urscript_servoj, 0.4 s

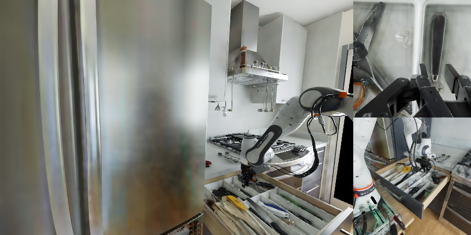R joints -18 32 13 -121 -20 155 6, 580 -36 -96, 5 -3 -100, -8 100 -3, 30. Camera -52 720 450, 93 -35 -9, -35 -94 2
servoj([-0.3085, 0.5556, 0.2356, -2.1183, -0.3465, 2.7115, 0.1052])
rq_move(169)

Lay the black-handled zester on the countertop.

servoj([-0.3147, 0.5602, 0.2674, -2.1097, -0.2920, 2.6890, 0.0735])
